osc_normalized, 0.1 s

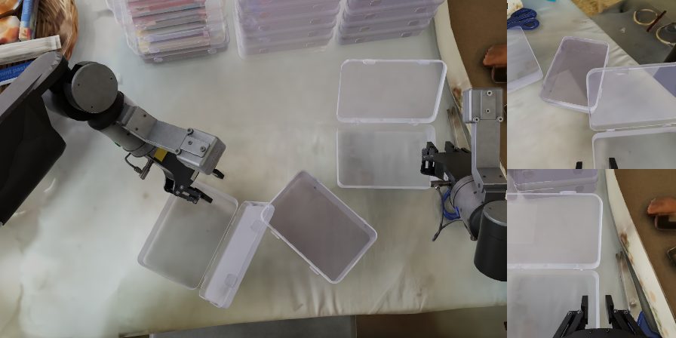R 381 -285 66, 62 -1 -79, 0 -100 0, 21. L 322 74 62, -28 -55 -79, -89 45 0, 34. Camera 151 5 889, 23 0 -97, 1 -100 0

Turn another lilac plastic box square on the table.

[0.000, 0.000, 0.000, 0.000, 0.000, 0.000, 0.38, 0.005, 0.001, -0.050, -0.001, -0.001, 0.004, 0.04]
